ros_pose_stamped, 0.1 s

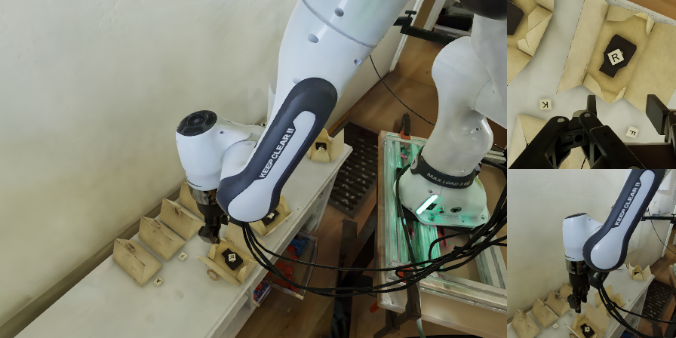R 485 251 123, -2 1 -100, 2 100 1, 53. Camera 298 571 764, 19 -64 -75, -96 -29 0
pose: {position: {x: 0.4854, y: 0.2508, z: 0.1230}, orientation: {x: -0.008, y: -1.000, z: -0.006, w: 0.010}}
gripper: {position: 0.0532}

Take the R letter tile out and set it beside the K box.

pose: {position: {x: 0.4786, y: 0.2564, z: 0.1240}, orientation: {x: 0.001, y: -1.000, z: -0.003, w: 0.002}}
gripper: {position: 0.0535}
